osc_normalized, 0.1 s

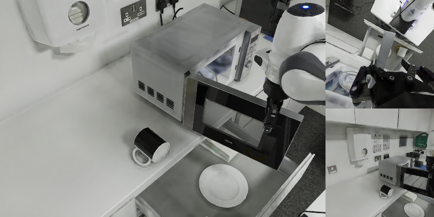R 360 -15 223, 1 -5 -100, -54 84 -5, 88. Camera 93 579 848, 55 -44 -71, -62 -78 0

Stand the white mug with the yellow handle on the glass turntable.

[0.002, 0.039, 0.023, 0.005, -0.001, -0.028, -1.00]
